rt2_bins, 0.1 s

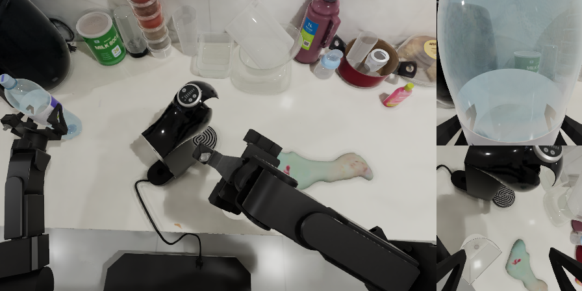R 372 -209 291, 55 26 -80, 78 -49 38, 99. L 582 342 147, 100 3 2, 3 -100 1, 81. Camera 212 -191 761, 39 3 -92, 3 -100 -2

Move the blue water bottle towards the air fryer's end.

0 125 128 123 120 137 138 2 128 128 128 128 128 129 0
